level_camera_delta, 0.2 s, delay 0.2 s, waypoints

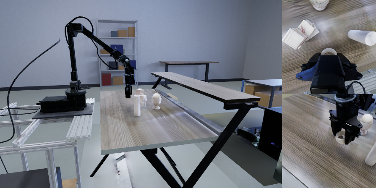R -61 207 830, 8 99 -13, -7 -13 -99, 41. Camera 283, 0 24 97, 100 0 0

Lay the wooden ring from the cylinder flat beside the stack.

R489534517510499507459
